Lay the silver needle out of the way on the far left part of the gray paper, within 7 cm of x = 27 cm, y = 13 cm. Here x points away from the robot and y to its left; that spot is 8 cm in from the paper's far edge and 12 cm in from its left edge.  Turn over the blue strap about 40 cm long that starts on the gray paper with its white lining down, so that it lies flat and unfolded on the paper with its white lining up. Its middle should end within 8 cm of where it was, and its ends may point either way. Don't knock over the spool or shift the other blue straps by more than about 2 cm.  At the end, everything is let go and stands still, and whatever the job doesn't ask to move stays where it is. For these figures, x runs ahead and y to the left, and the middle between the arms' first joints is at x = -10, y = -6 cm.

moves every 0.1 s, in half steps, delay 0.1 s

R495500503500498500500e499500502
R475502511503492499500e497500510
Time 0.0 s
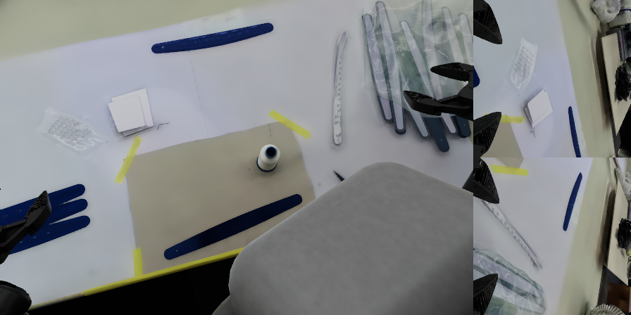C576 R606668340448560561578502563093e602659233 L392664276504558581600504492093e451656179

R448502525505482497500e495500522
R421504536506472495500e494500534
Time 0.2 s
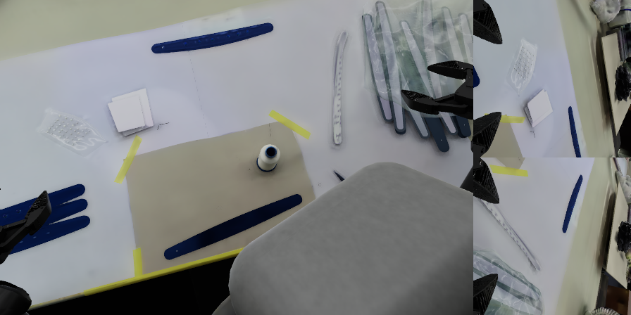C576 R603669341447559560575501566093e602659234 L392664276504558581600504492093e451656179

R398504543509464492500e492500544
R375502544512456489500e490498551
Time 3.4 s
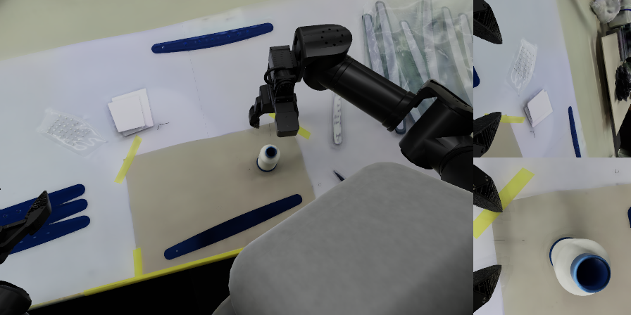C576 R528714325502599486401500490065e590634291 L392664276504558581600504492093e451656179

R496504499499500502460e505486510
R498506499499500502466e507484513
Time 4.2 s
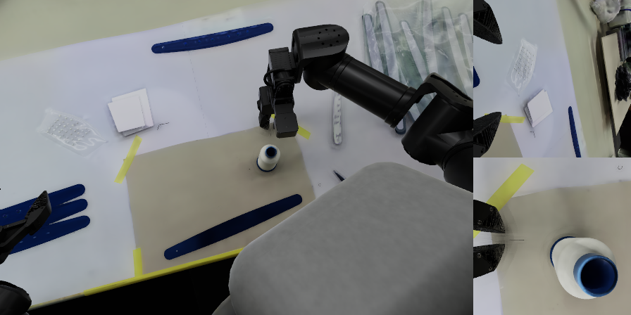C576 R528716326501599486401500490014e590632292 L392664276504558581600504492093e451656179

R498510499e502492507
R500500500
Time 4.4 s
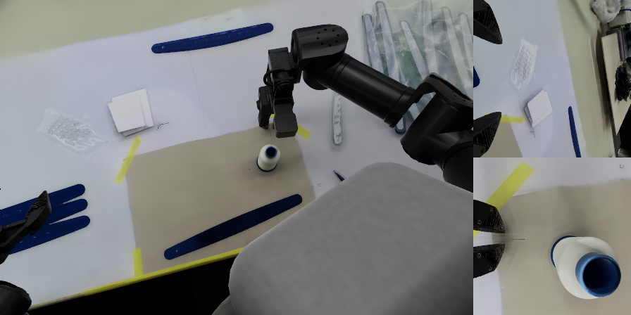C576 R527716326501599486401499490014e590631293 L392664276504558581600504492093e451656179

R500500500500500500500
hold
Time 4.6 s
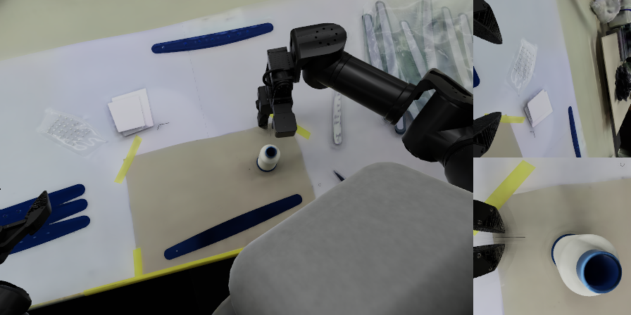C576 R527716326500599486401499490014e590630293 L392664276504558581600504492093e451656179

hold
hold
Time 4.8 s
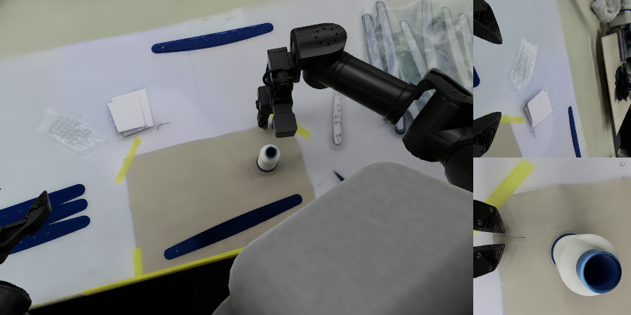C576 R526716326500599486401499490014e590630293 L392664276504558581600504492093e451656179

R500502500
R500502500500500500486
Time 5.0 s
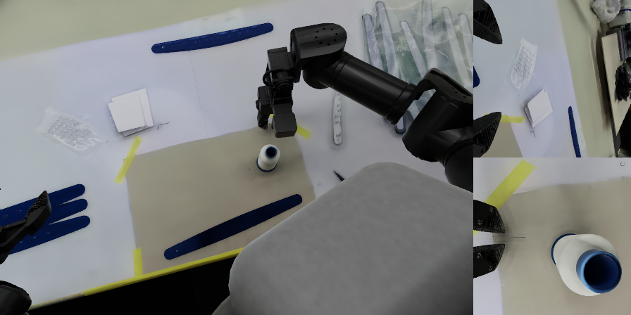C576 R526716326500599486401499490014e590630293 L392664276504558581600504492093e451656179

R502502501500500500486
R501502498500500500491
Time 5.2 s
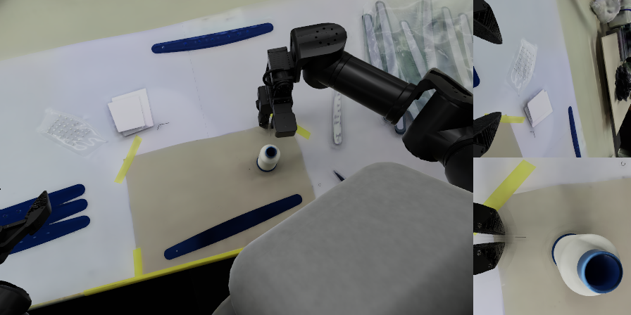C576 R526716326500599486401499490005e590630293 L392664276504558581600504492093e451656179

hold
hold
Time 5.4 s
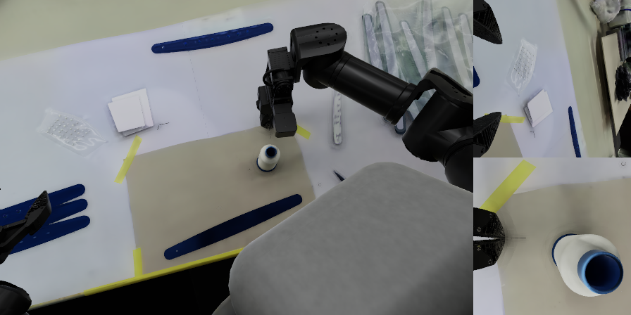C576 R527716326500599486401499490000e590630293 L392664276504558581600504492093e451656179

hold
R499484497
R496468499
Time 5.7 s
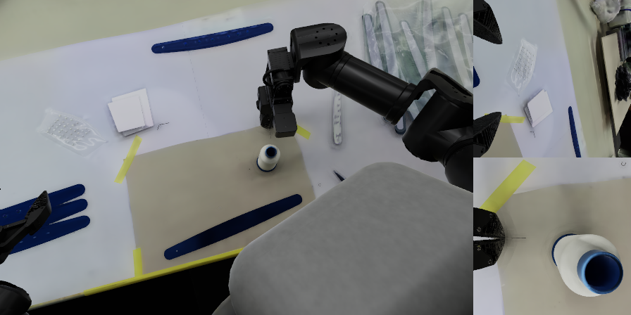C576 R527716326500599486401499490000e590630293 L392664276504558581600504492093e451656179

R491442503
R490424505
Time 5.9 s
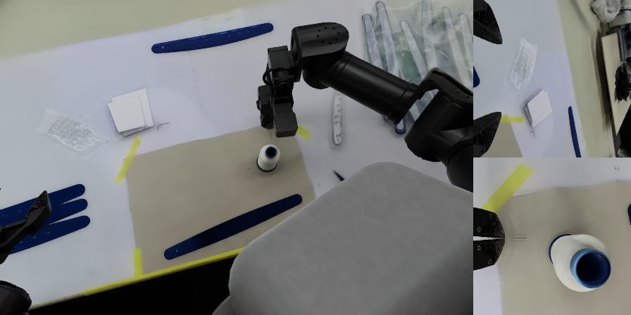C576 R527713325501599485401499490000e591630293 L392664276504558581600504492093e451656179

R487416507
R487416507e517458524
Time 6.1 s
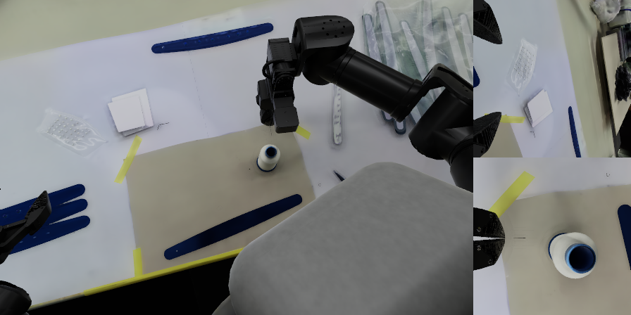C576 R526705325501599485401499490000e593628294 L392664276504558581600504492093e451656179

R486416504e518450529
R491416508
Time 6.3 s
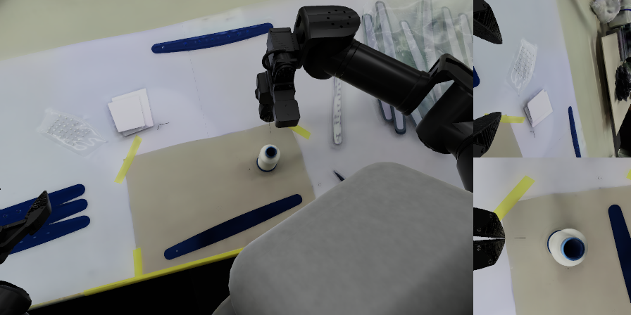C576 R524697325500599485400498491000e594625296 L392664276504558581600504492093e451656179

R494452505
R496482505
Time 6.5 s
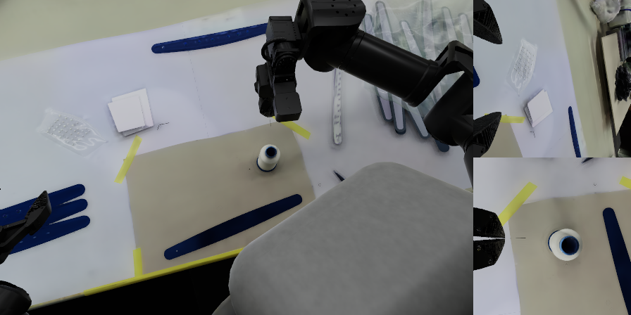C576 R524690325500599486401499490000e596622298 L392664276504558581600504492093e451656179

R501496503
hold
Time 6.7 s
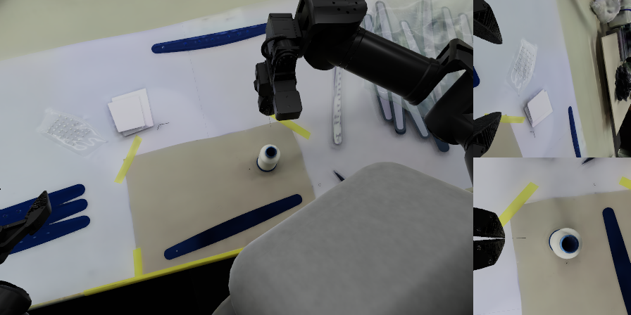C576 R523689325500599486401499490000e596621298 L392664276504558581600504492093e451656179

R499496502
R499496502
hold
R485508493499502502500e494504498
R448534473498508508500e479520493
R397566440496514513500e459540483
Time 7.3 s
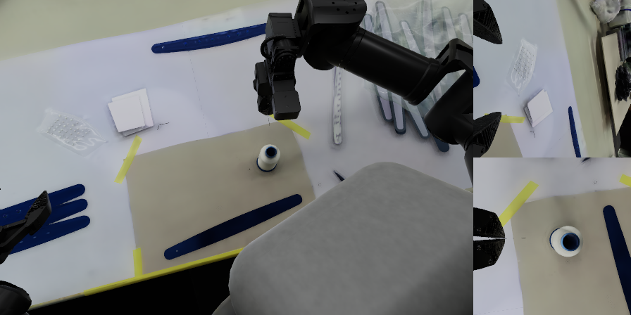C576 R521690325498599486400497492000e595622298 L392664276504558581600504492093e451656179

R358590411494518519500e445556470
R333594399498520527500e437564459
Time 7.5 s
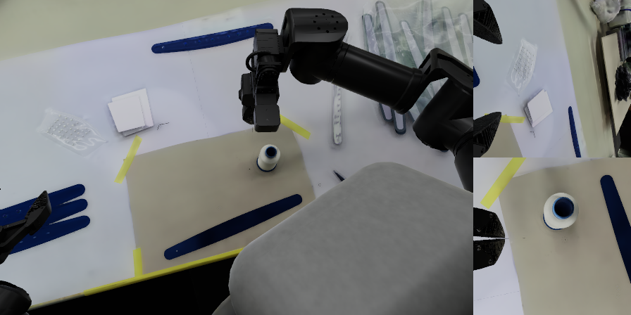C576 R509697319491599486400491499000e590626296 L392664276504558581600504492093e451656179

R325582396500522532500e438566451
R331562398502522534500e440562445
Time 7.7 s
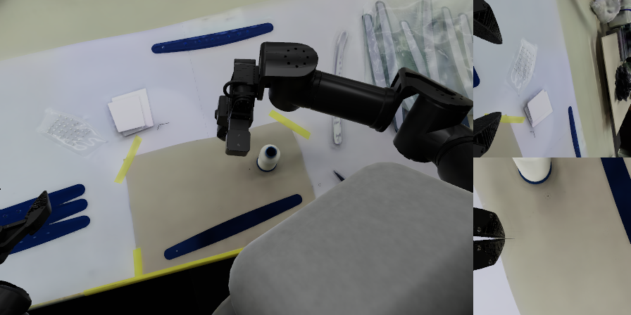C576 R491706311479597488402480508000e584632292 L392664276504558581600504492093e451656179

R349538412504520533500e447552448
R381518431506514527500e458538455
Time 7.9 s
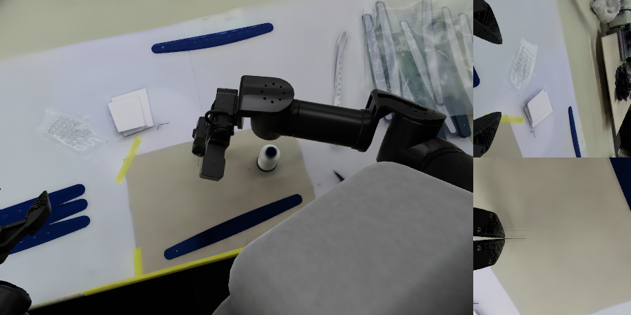C576 R473711302466594492407468516000e578638287 L392664276504558581600504492093e451656179

R429506454503508518500e474524471
R472502476499502508500e492510487
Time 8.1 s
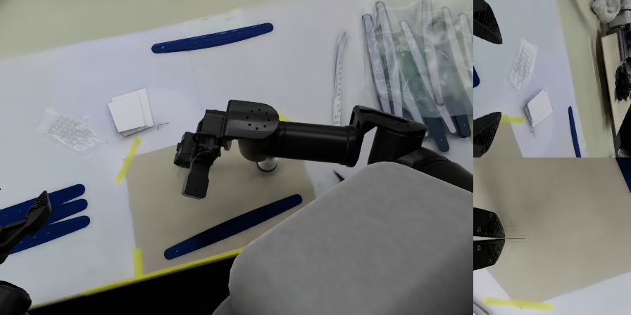C576 R462713296458591496411459520000e574641283 L392664276504558581600504492093e451656179

R495502494
hold
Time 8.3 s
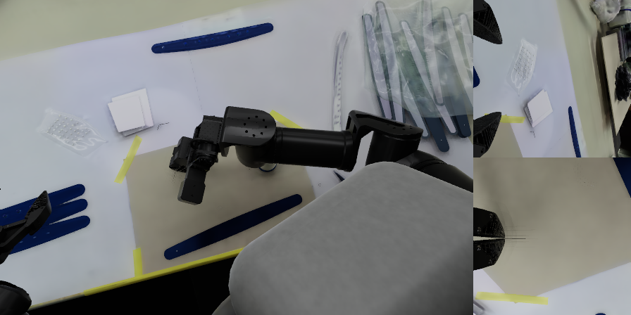C576 R460713294456590496412458520000e573642282 L392664276504558581600504492093e451656179

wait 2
R499506497
R499512497
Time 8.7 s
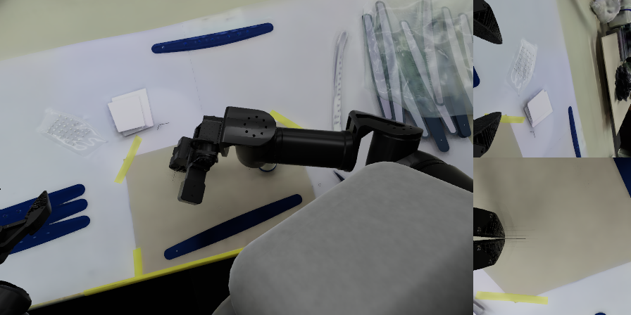C576 R460713294456589496412457520000e573642282 L392664276504558581600504492093e451656179

R501514498
R501512498
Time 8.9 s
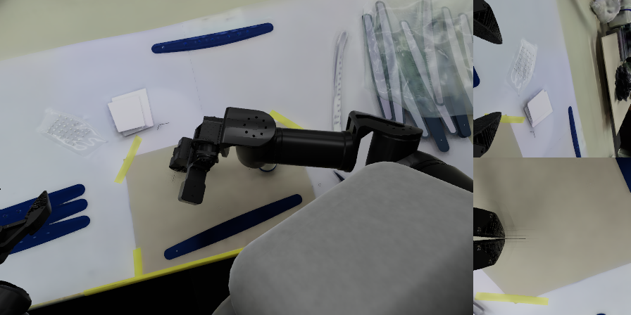C576 R460714295455589496412457520000e573642281 L392664276504558581600504492093e451656179

R501506498501500498516
R501504498501500498516
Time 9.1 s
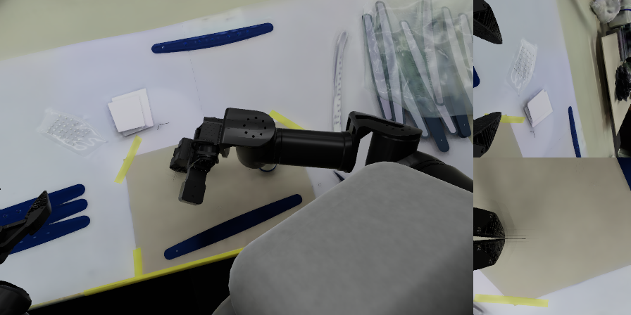C576 R460715295456590496412457520001e573643281 L392664276504558581600504492093e451656179

R499502497500500500513
R499500497500500500505
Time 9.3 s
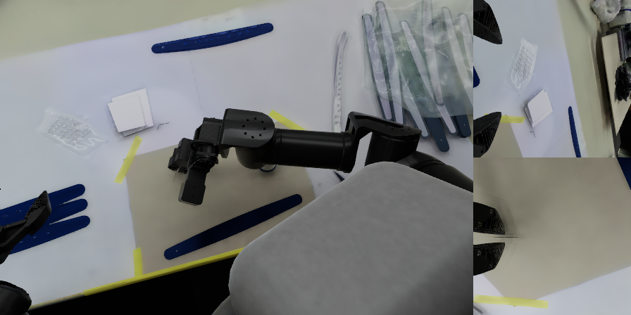C576 R460715294456590496412458520012e573643281 L392664276504558581600504492093e451656179

Re500494506
Re499494508
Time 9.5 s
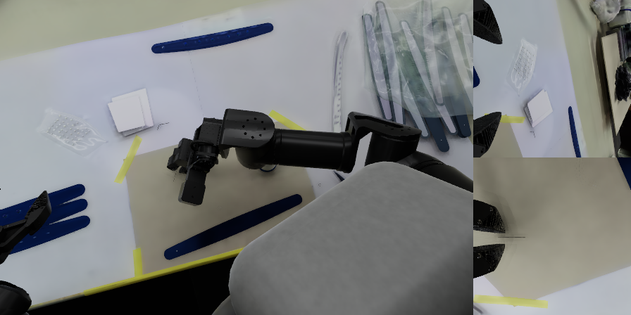C576 R460715294456590496412458520014e573642281 L392664276504558581600504492093e451656179

hold
R501488504
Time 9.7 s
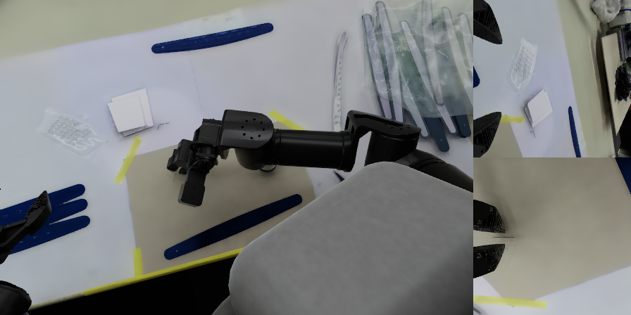C576 R460715294456590496412458520014e573642282 L392664276504558581600504492093e451656179

R501478503
R500458506
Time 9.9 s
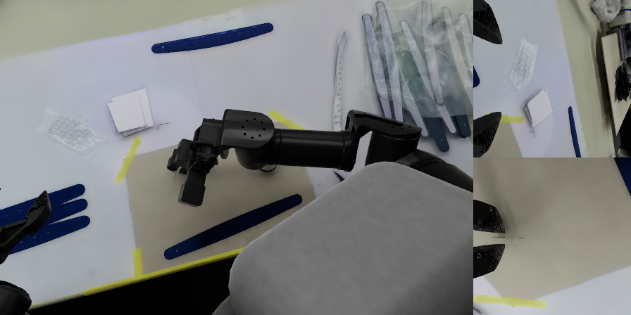C576 R461714294456590496412458520014e573642282 L392664276504558581600504492093e451656179

R499446508
R496462507
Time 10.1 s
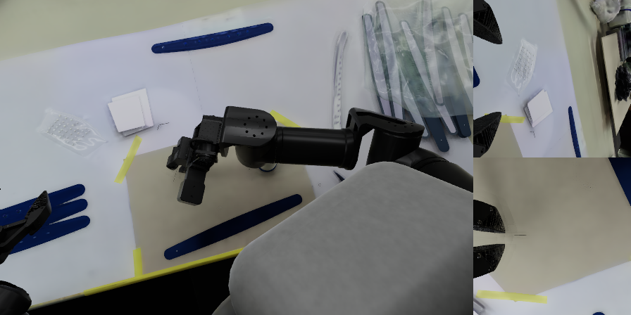C576 R461710294457590496411458520014e574641283 L392664276504558581600504492093e451656179

R497486503
hold
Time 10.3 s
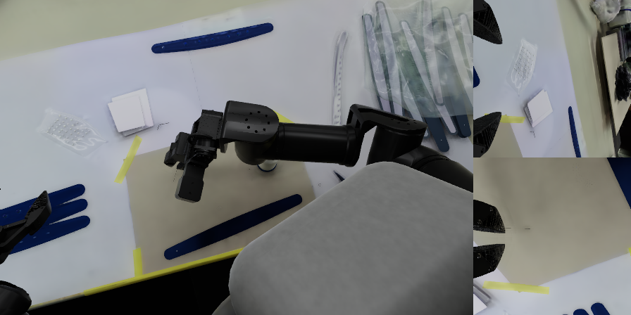C576 R460706295456590496412457520014e574640284 L392664276504558581600504492093e451656179

hold
R508496507498504499500e508500502
R530488531498516499500e529502501
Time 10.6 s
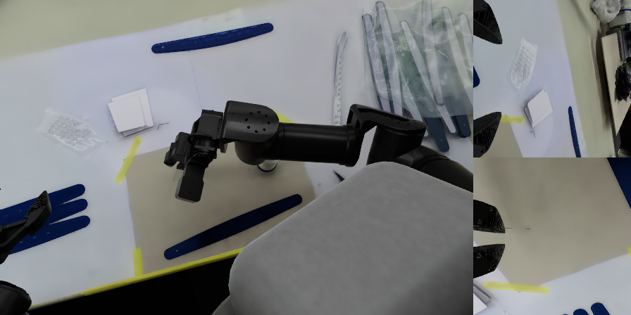C576 R461706295456590496412457520014e574641284 L392664276504558581600504492093e451656179

R562474564497530501500e557506499
R594462587496540501500e581508496
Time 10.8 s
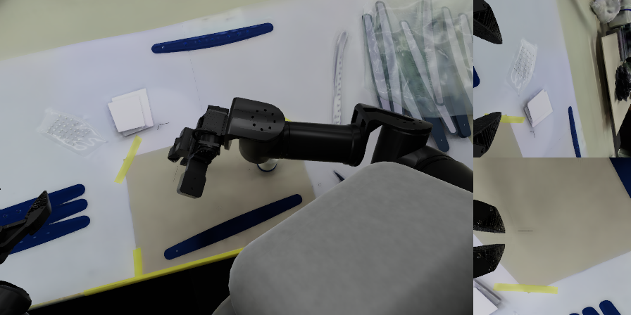C576 R465704300456590499414458527014e578641284 L392664276504558581600504492093e451656179

R624450600496548499500e597504491
R646438603498552499500e609498486
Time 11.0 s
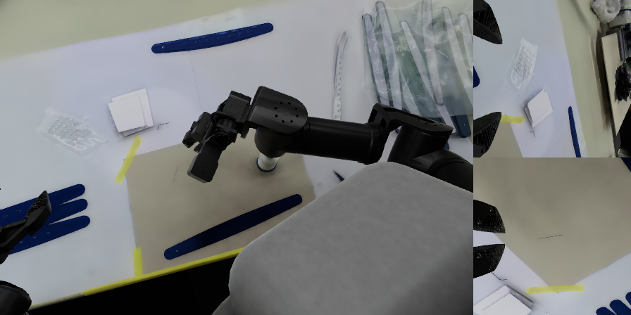C576 R476700310457590505419459541014e587641283 L392664276504558581600504492093e451656179

R661428593499554502500e615490482
R664422577502550501500e612480479
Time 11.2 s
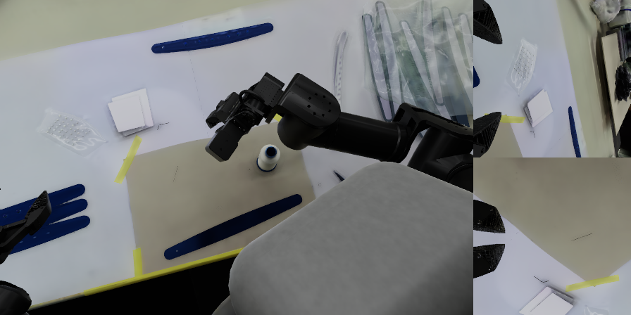C576 R492694320459590513428460557014e598641282 L392664276504558581600504492093e451656179

R652422557504544501500e600474477
R627428536504536501500e583474478
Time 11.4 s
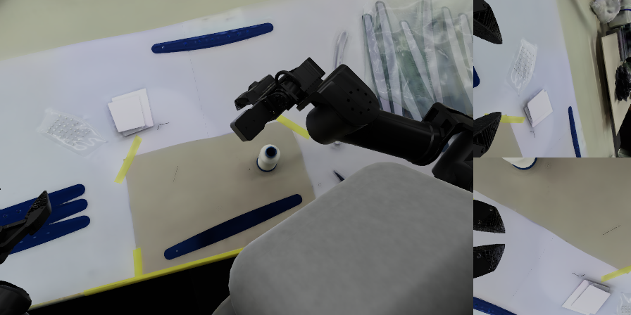C576 R509686328462590520440459569014e609639280 L392664276504558581600504492093e451656179

R597444518502526501500e562476484
R554464507502514501500e537484491
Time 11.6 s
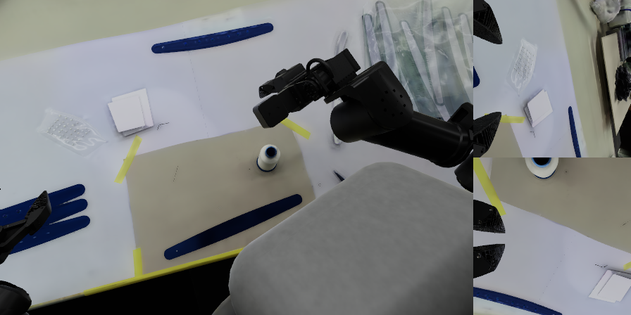C576 R521679332465590526449458575014e617636278 L392664276504558581600504492093e451656179

R520486502e514494496
hold
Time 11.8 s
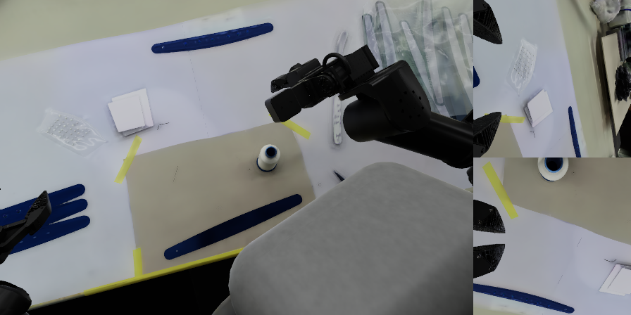C576 R526676333466590528452458577014e620635277 L392664276504558581600504492093e451656179

hold
hold
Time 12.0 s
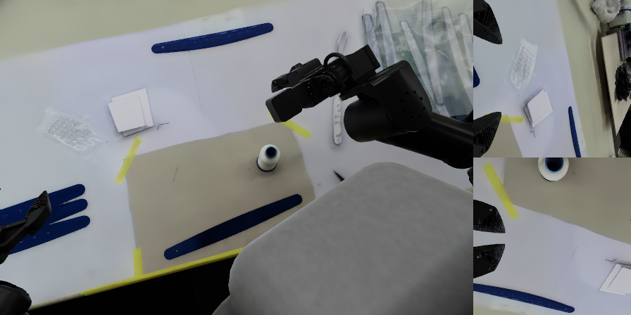C576 R526676333466590528452457577014e620635277 L392664276504558581600504492093e451656179

hold
L507506504497502501500e501500498
L527524513494512505500e501498490
L560548523488524511500e501494477
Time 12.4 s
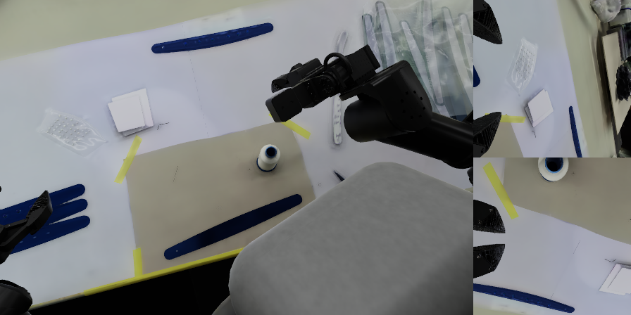C576 R526676333466590528452457577014e620635277 L393665277505559581599505490093e451655179

L594574528483534514500e502490467
L629596529481546513500e502486461
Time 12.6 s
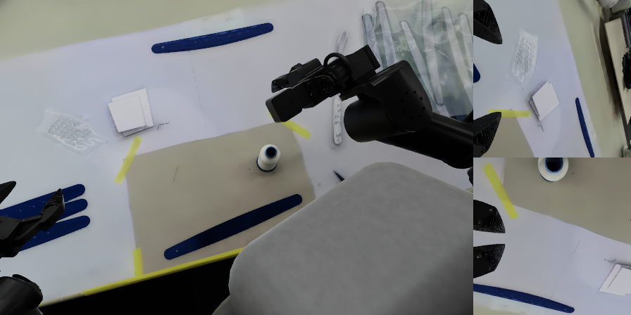C576 R526676332466590528452458577014e620635277 L400671280509563577598509481093e451655176

L662612518481554513500e502484454
L692622498482560509500e504480449
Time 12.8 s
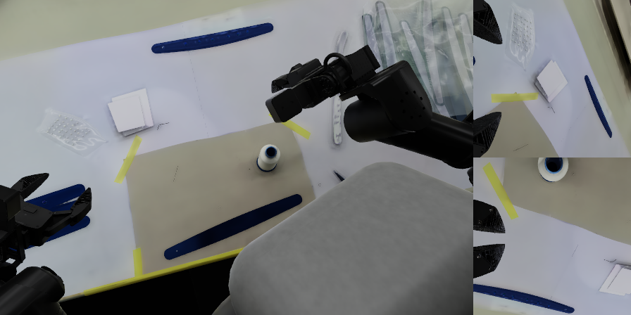C576 R526676332466590528452458577014e620635277 L413680283518568571592513464093e451653172

L722624474482562503500e504476447
L738616445487562496500e504474447
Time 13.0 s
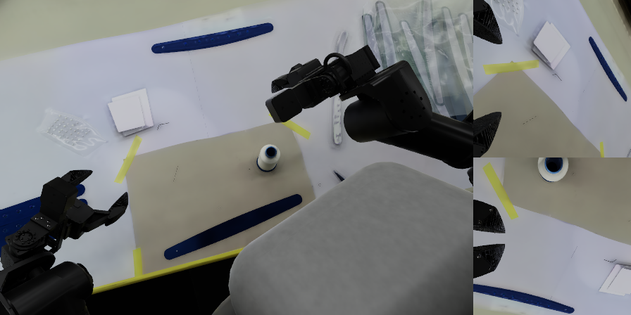C576 R526676332466590528452458577014e620635277 L433692283530573562582513444093e452651167

L747598421491562489500e506472447
L738578399492556485500e505470451
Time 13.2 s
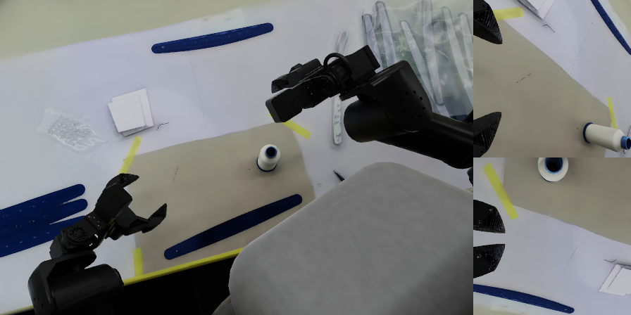C576 R526676332466590528452458577014e620635277 L457703277544574551568510427093e452649162

L717554393493548483500e506472456
L684532395495538482500e505474464
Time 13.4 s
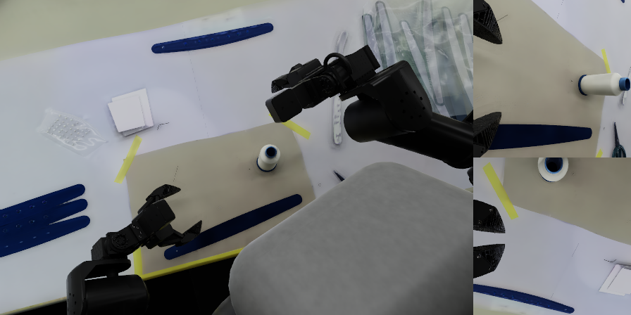C576 R526676332466590528452458577014e620635277 L480710268556572541553506416093e453646157

L639514414497528484500e503478471
L581506442497518491500e501486484
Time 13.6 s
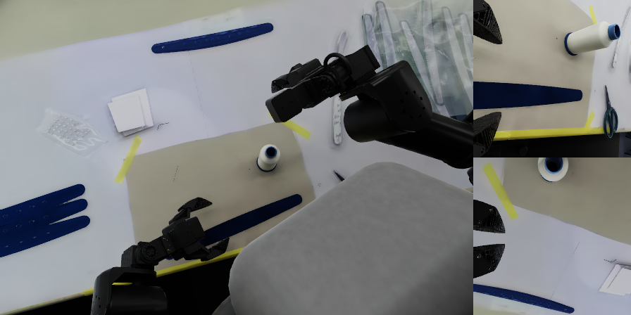C576 R526676332466590528452458577014e620635277 L497712258565569532543502410093e453644154

L533502477499506496500e500494494
L506502494
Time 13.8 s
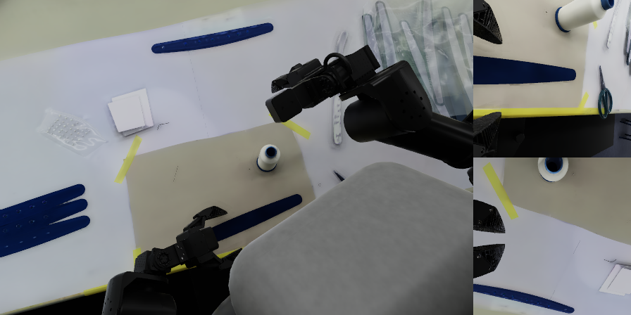C576 R526676332466590528452458577014e620635277 L504712253568567528538500408093e453642153

hold
hold
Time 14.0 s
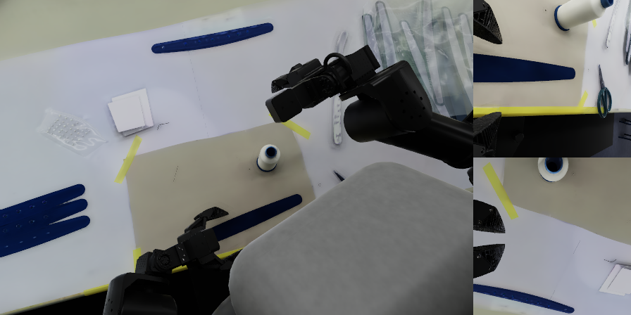C576 R526676332466590528452458577014e620635277 L505712253569567529538500408093e453642152

hold
hold
L500502500500500500460
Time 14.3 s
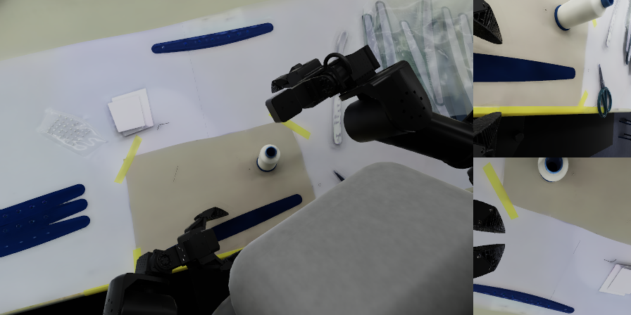C576 R526676332466590528452458577014e620635277 L505712253569567529538500408093e453642152

L500502500500500500460
L499502502500500500460
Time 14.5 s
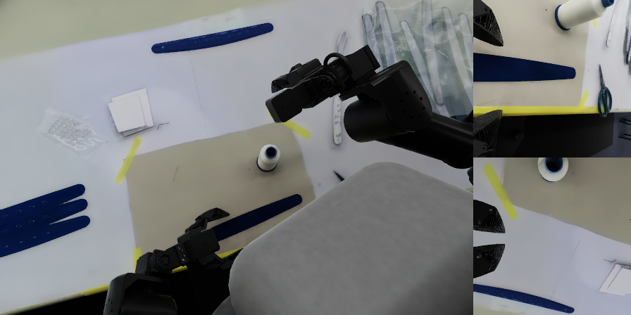C576 R526676332466590528452458577014e620635277 L505713253569567529538500408079e453642152

L501504503500500500460
L501504503500500500461
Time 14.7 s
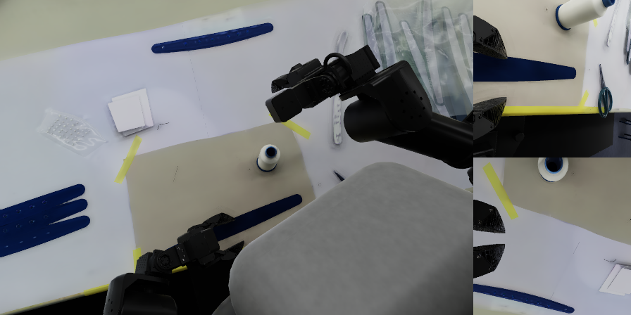C576 R526676332466590528452458577014e620635277 L504713253569567528539500408051e453642152

L501504503500500500471
L499502502502500501484
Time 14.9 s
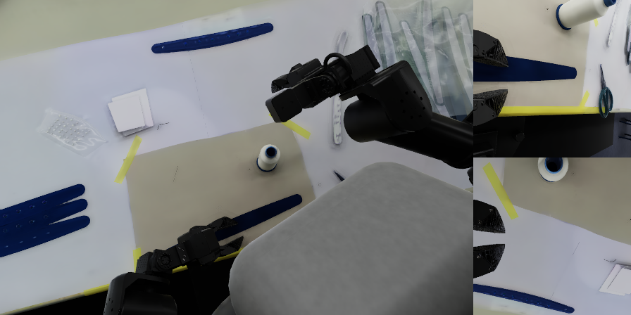C576 R526676332466590528452458577014e620635277 L504713253569567528538500408027e453642152

L501502503502500501494
L500504500
